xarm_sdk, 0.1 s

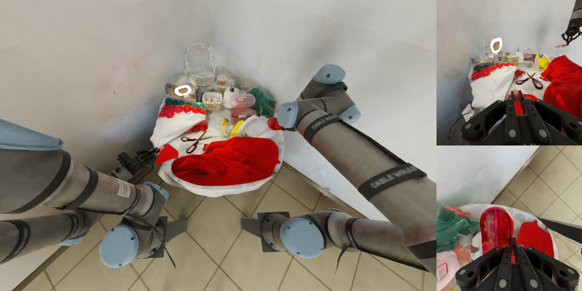R 464 -377 191, 4 -1 -100, -100 -2 -4, 5. L 410 309 68, 75 -62 -24, -64 -77 0, 16. Camera 78 -5 762, 46 -4 -89, -3 -100 3
right.set_servo_cartesian([464.3, -376.8, 190.9, -177.9, -0.7, -88.7])
right.set_gripper_position(48)
left.set_servo_cartesian([410.5, 309.3, 67.6, 179.7, -76.0, -39.3])
left.set_gripper_position(151)

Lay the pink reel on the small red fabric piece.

right.set_servo_cartesian([464.1, -377.0, 190.8, -177.8, -0.7, -88.7])
right.set_gripper_position(0)
left.set_servo_cartesian([421.0, 299.9, 48.4, 179.1, -76.1, -38.9])
left.set_gripper_position(0)
